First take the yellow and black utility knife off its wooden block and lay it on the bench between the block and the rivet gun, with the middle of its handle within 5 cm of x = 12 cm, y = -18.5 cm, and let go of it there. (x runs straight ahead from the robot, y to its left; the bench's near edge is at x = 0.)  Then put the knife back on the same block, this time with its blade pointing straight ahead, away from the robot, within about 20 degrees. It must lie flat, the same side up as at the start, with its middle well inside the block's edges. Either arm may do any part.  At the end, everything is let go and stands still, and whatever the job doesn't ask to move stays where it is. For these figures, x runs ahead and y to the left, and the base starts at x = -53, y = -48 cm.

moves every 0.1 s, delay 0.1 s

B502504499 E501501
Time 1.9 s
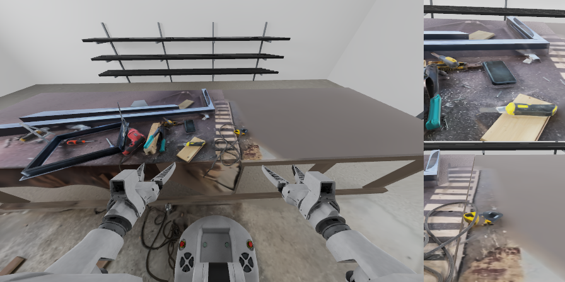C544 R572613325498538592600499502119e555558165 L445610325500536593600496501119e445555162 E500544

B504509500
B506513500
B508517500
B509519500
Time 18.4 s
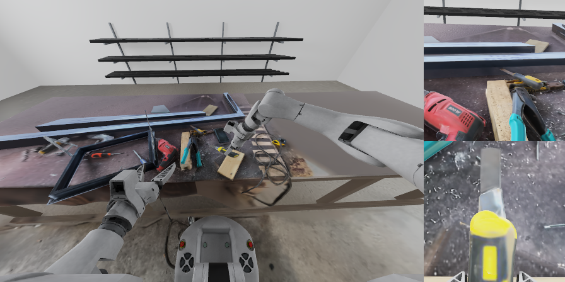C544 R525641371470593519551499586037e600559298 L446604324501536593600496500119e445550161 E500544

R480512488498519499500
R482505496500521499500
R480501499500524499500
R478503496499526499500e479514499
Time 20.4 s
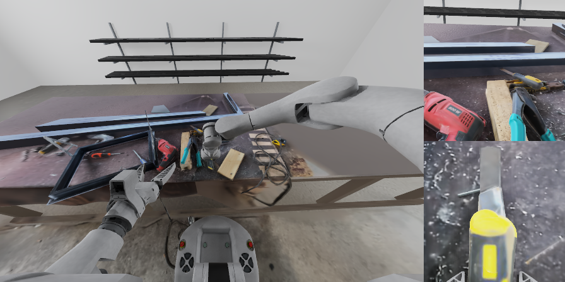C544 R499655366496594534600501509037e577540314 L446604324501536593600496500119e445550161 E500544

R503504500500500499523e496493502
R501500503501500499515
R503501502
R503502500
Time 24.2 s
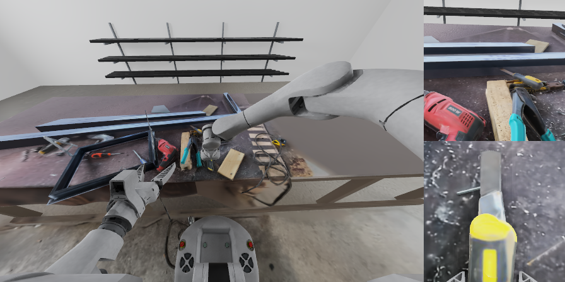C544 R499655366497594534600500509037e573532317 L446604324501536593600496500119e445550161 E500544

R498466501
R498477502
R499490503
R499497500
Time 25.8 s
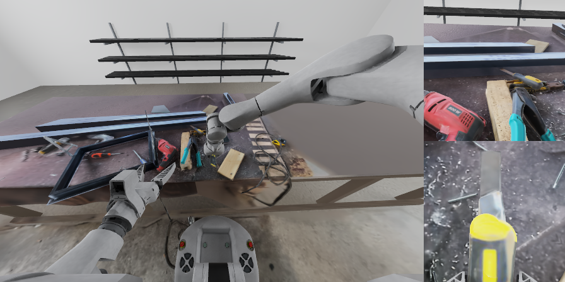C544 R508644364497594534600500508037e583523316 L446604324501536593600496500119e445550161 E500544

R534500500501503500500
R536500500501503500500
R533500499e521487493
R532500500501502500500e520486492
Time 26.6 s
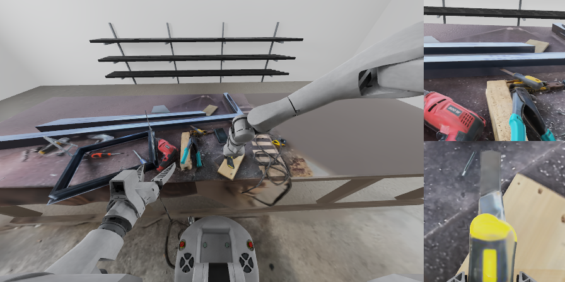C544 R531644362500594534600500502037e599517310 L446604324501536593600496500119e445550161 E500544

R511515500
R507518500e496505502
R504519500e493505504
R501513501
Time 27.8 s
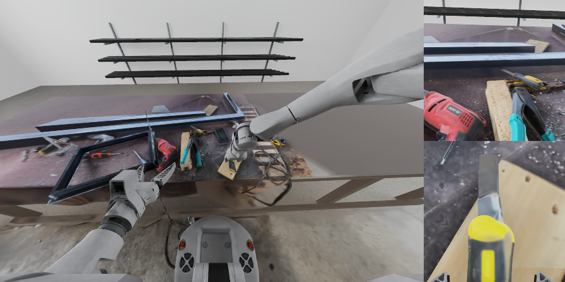C544 R534652362500594535600500500064e599519310 L446604324501536593600496500119e445550161 E500544

R501492499
R501483497
R501467488
R500455480
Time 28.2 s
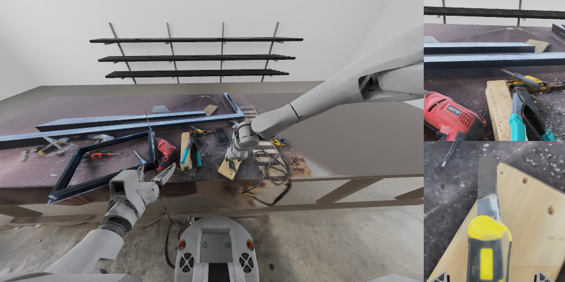C544 R535646359500594534600500501064e602515308 L446604324501536593600496500119e445550161 E500544

R498451473
R498453469
R498466472
R498476480e501476493
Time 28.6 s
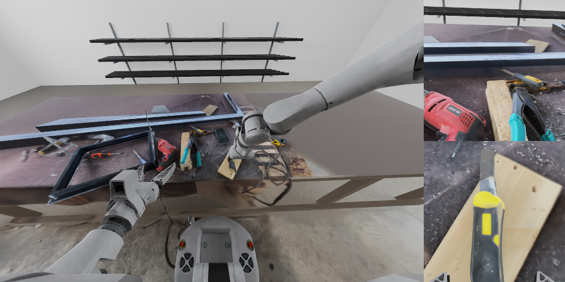C544 R535632349500594534600500501064e606506304 L446604324501536593600496500119e445550161 E500544

R498487490e497482498
R499494498
hold
hold
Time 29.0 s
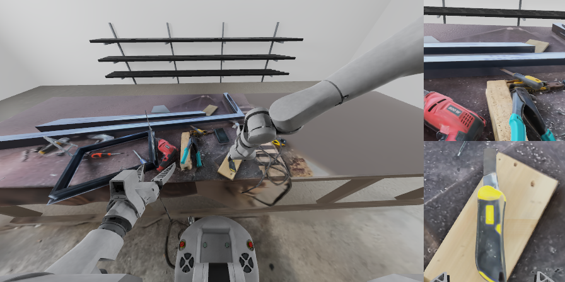C544 R534627345500594535600500500064e606501303 L446604324501536593600496500119e445550161 E500544

hold
hold
hold
hold
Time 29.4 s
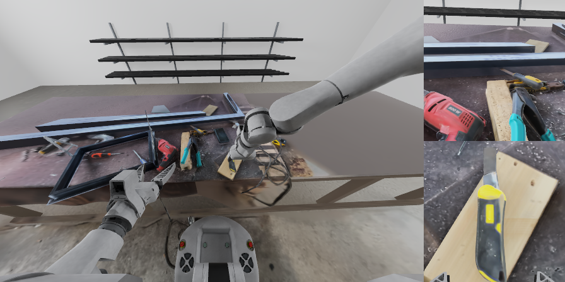C544 R534627345500594535600500500064e606501303 L446604324501536593600496500119e445550161 E500544

hold
hold
hold
hold
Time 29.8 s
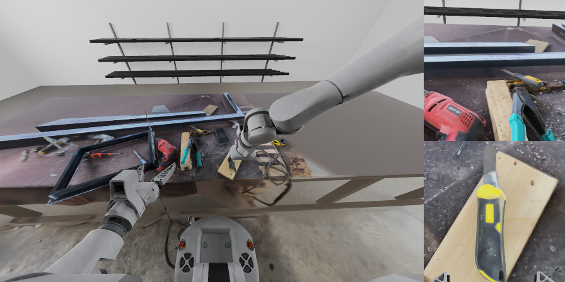C544 R534627345500594535600500500064e606501303 L446604324501536593600496500119e445550161 E500544

hold
hold
hold
hold
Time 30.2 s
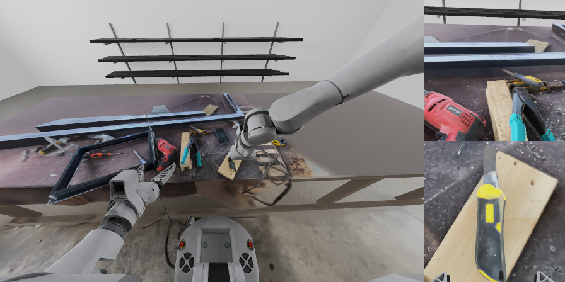C544 R534627345500594535600500500064e606501303 L446604324501536593600496500119e445550161 E500544

done
